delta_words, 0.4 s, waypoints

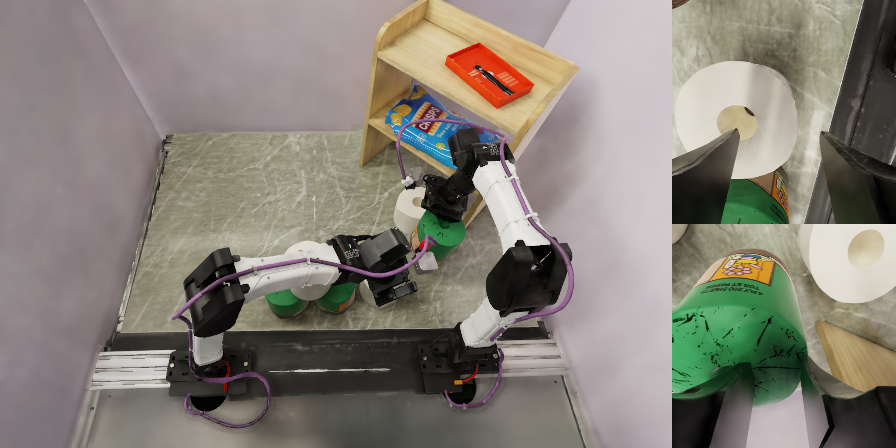R 289 781 491, -24 96 13, 26 -6 96, 33. L 149 840 327, 59 80 14, 22 1 -98, 67. Camera 976, 2 86 51, 100 -2 0

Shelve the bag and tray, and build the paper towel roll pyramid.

R down 25 near 10 tipnear 4 cw 1 tipright 2 close 12 L right 3 up 3 away 4 tipaway 1 ccw 1 open 1
